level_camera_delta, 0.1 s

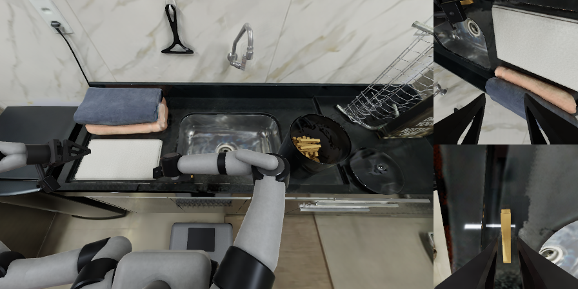R -140 728 241, 0 100 -2, -17 2 99, 25. L -447 514 251, 46 78 42, -86 51 1, 49. Base. Camera 749, 0 87 48, 100 0 0

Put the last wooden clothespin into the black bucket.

R500502501501500500501 L500500500500500500501 B500500500
